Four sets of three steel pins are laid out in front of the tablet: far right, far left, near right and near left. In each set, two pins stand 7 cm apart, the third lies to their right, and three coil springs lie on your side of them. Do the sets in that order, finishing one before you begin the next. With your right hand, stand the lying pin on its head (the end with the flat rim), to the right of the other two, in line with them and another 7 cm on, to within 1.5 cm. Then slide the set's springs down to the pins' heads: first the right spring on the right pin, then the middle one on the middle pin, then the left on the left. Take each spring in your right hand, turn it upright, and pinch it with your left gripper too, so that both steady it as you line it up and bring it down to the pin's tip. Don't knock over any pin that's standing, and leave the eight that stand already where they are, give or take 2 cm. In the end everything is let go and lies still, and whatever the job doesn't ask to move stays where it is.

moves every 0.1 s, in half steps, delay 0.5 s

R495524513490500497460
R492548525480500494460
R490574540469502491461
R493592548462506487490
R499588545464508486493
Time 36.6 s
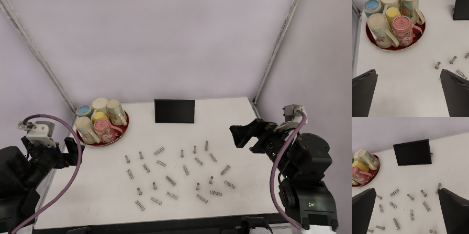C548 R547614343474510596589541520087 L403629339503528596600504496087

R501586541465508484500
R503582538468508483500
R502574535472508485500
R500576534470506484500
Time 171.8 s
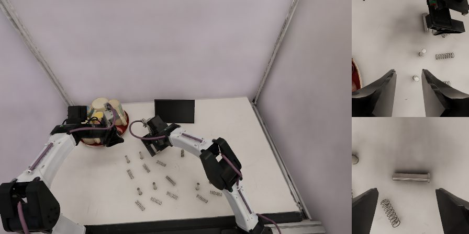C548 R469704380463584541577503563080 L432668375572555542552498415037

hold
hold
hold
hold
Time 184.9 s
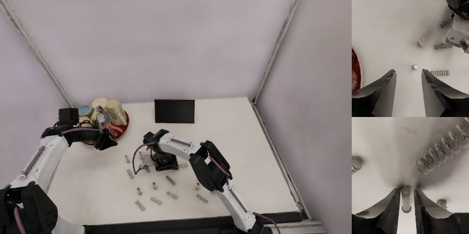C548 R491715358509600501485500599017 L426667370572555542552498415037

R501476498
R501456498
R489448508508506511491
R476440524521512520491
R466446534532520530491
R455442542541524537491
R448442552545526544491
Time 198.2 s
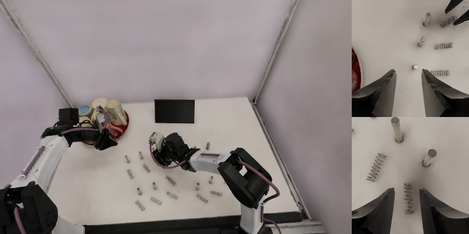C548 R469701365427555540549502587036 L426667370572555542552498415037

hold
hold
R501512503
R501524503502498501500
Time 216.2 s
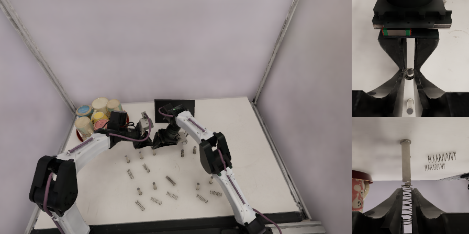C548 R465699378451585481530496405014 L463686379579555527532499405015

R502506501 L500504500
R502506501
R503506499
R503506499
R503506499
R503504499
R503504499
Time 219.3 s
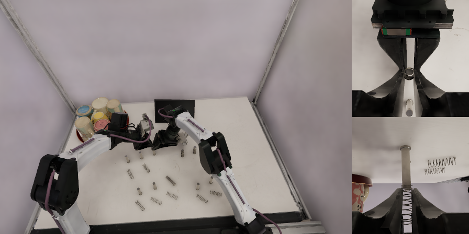C548 R465701377452586481530496405014 L463689379579555526533499406015

R504506500 L511462510511504492500
R504506500 L511462508511504492500
R504504500 L511462510511504492500
R504504500 L511464510511504492500
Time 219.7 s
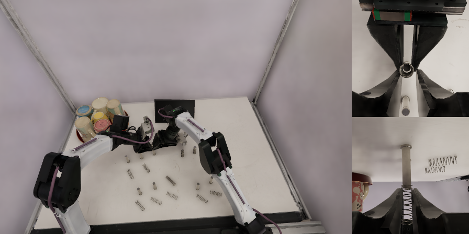C548 R464701377451585481531496405014 L462694377576560525535495406021

R504502502 L509466509510504494500
L507468508509502496500
L504476509508502497500
L503486508
L499496506
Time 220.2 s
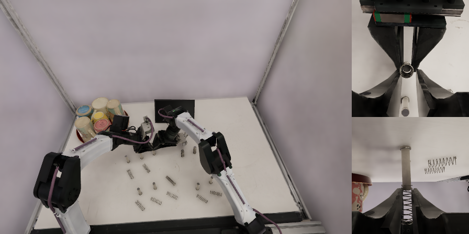C548 R464701377451585480531496405014 L462694377577559525534495406021

L498504504
L497506501
L497506501
L497506501
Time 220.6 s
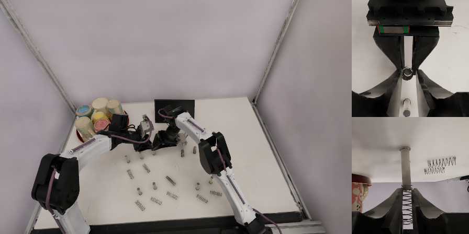C548 R464701377451585480531496405014 L463691378579556525533497406021

L497506501
L497506501
L497506501
L497506501
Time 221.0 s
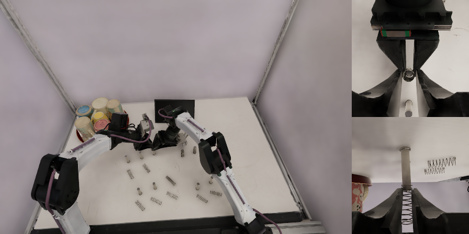C548 R464701377451585480531496405014 L463689378579555526532498405021

L498506499
L498506499
L497506501
L497506501
R500502500 L499506502499498502492
R499504502 L499506502499498502492
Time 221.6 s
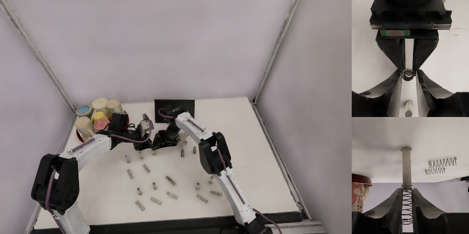C548 R464701378451585481531496405014 L463689378579555526532498405021

R499506502 L499508502499500502494
R497508501 L499510502
R498510499 L499512502
R498512499 L500514500497500501500
R498510499498500499533 L500518500
R498508499498500499533 L500522500495500502500
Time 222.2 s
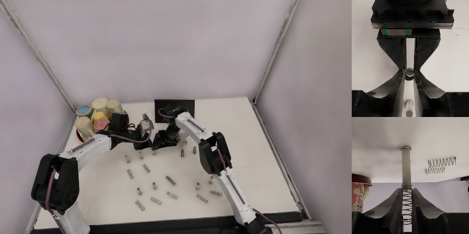C548 R464701378451585481531496405014 L463689379579555526533499405015

R500506500498500499530 L500530500493500501500
R501502498 L500534500492500503500
R507494499 L501534503
R512484502 L502530505497500501500
R524474506 L503528508
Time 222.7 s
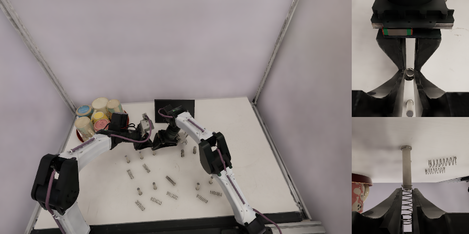C548 R464701378451585481531496405030 L463689379579555527533499405015

R534472509 L504528509
R545482505 L503532506
R549486505496496498500 L503534504
R537496499496496500500 L502536501
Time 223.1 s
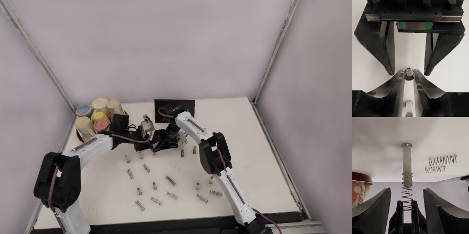C548 R464700378451585481531496405046 L463692379579557525533497406015

R519498494497494501500 L500538496
R503498490497494501500 L499542488496500500500
R496498487499494502500 L498544486493500501500
R495498488 L498538486493500501500
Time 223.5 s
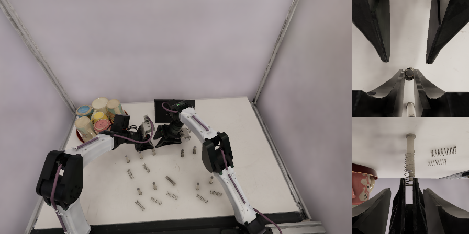C548 R469694381451585483528497404046 L463695380578557525533496406015

R495504488 L498534487493500501500
R494504490 L498532487493500501500
R493500492 L498530486493500501500
R494500495 L498530486493500501500
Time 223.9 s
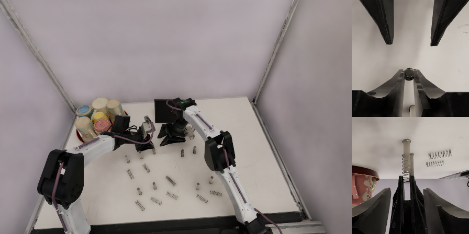C548 R474693382451586482528496404046 L463696381579556526533498406015

R496498495 L498530486493500501500
R494492499 L499526488493500501522
R496492500 L499516493496500500522
R495490502 L502502496498500499517
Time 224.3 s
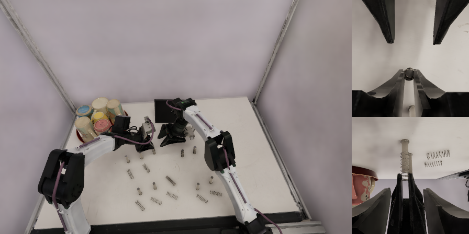C548 R474694382452586481529496404046 L463697381579556526533497406015

R496492503 L503492499
R498492504 L500476500
R499492502 L500462500
R501494503 L495444497
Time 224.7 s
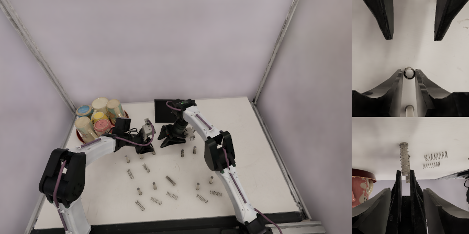C548 R474695381452586480530494405046 L463700379578557525533495406019

R501494503 L488426496
R498488495510488498500 L477408497
R497484489519478499500 L471392496508502497500
R491486482529466497500 L458390485511502497500
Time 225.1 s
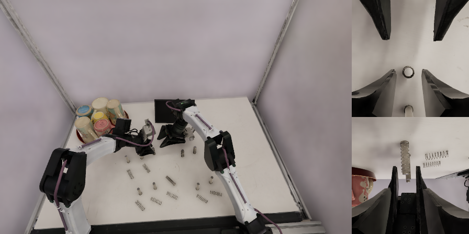C548 R473694381452585480530495405046 L463701379578558524533495406037

R490496477533460492500 L454396472509502496500
R491500478536460492500 L451412447507502495500
R493500483538462493500 L447426428505502494500
R498500490535468493500 L452446423503504495500
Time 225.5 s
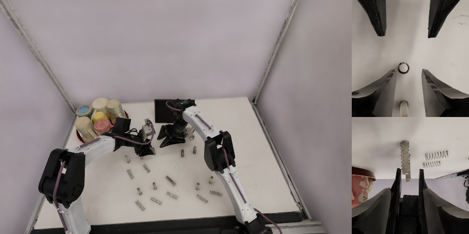C548 R473694381451585480532496405046 L462699377577560522534491406037

R500502496533470492492 L451460416503504495500
R499508497533470492492 L453464417503504495500
R499510497531472492494 L454472415501504494500
R498512495531470492500 L453466412503504495500
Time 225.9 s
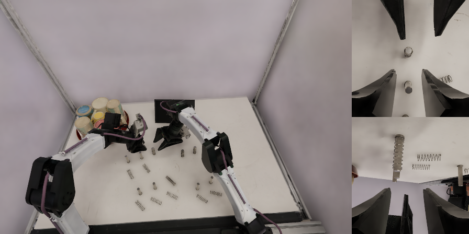C548 R470694376455587481548506413046 L454688375576559527536495407037

R496508498533470492500 L453468412503504495500
R497506501533472492500 L456474412503504495500
R497506501533470492500 L458476408501504494500
R496508500536468492500 L459480406501504494500
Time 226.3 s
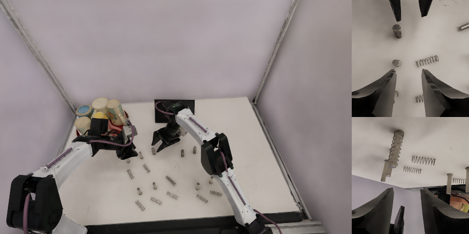C548 R468694373458590486561516422039 L445684365576559529538496408037

R497506501533470492500 L464482414499504493500
R496508498536468492500 L468484414499506493500
R494508499539464491500 L472484415499506493500
R493510501543460491500 L486488432497508492500
